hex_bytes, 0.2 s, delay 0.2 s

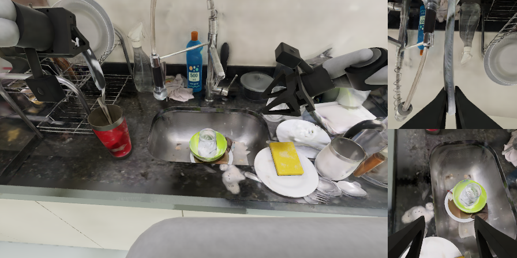R 177 296 372, -71 68 20, 21 -7 97, 55. L -225 158 389, 18 55 81, -98 7 18, 8. Base. Camera 529, 0 72 69, 100 1 0

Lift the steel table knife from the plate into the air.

74582D7DF84571C7CC6318057FE80080780B7FEFFF800800800
